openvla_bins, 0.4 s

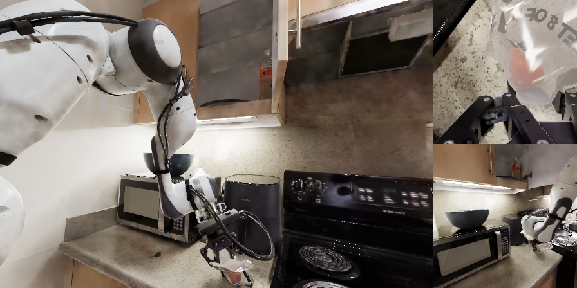R 40 415 577, 37 90 -22, -90 28 -34, 43. Camera 389, 3 -100 8

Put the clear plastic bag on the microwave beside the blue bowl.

128 116 129 128 126 128 10
